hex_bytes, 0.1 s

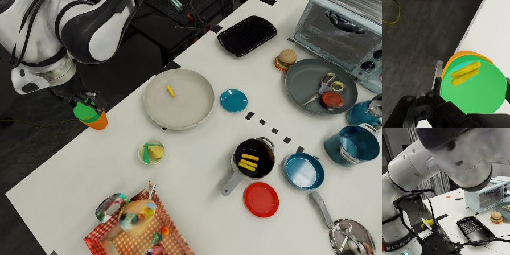R -312 560 341, 1 100 1, 97 -1 -26, 77. Camera 654, 0 89 45, 100 0 0

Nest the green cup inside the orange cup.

7FE7FD7F6800800800951
